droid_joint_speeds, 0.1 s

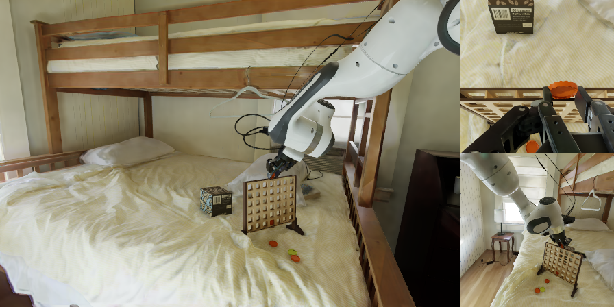R joints 38 21 -45 -123 51 172 145, 680 -129 338, 56 -13 -82, -23 -97 0, 30. Camera 164 592 594, 71 -67 -20, -68 -73 4

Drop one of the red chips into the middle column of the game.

[0.03, 0.02, -0.03, -0.01, 0.00, 0.00, 0.00, 1.00]
